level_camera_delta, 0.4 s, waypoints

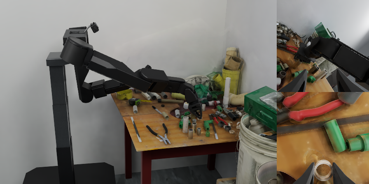R 352 763 1689, 43 90 -10, -23 0 -97, 26. L 112 601 1847, 85 -13 -51, -45 -71 -55, 43. Camera 797, 0 34 94, 100 0 0

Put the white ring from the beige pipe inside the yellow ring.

R504477502500499499498 L500500500500500500501
